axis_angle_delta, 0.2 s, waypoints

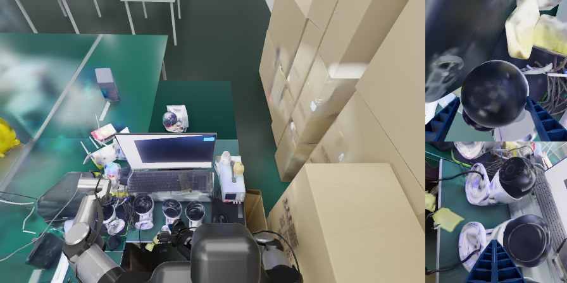R 343 186 133, 56 57 -60, 78 -13 61, 0. L 440 547 145, 8 28 -96, 46 -86 -21, 87. Camera -54 15 1294, 63 -4 -77, -3 -100 3

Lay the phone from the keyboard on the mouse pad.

right position: 0.0 0.0 0.0; rotation: 0.31 -0.89 0.34 0.1
left position: 0.2 -0.1 0.2; rotation: -0.21 -0.96 -0.16 0.3; gripper: 8.8
